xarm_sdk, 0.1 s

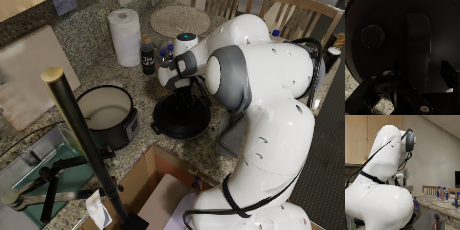R 408 404 121, -1 -1 -100, -35 -94 2, 62. Camera -211 69 934, 52 33 -79, 53 -85 0
arm.set_servo_cartesian([408.3, 404.2, 121.0, 179.1, 0.3, -20.4])
arm.set_gripper_position(593)

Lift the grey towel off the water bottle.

arm.set_servo_cartesian([407.0, 401.6, 124.5, 178.7, 0.3, -20.0])
arm.set_gripper_position(592)
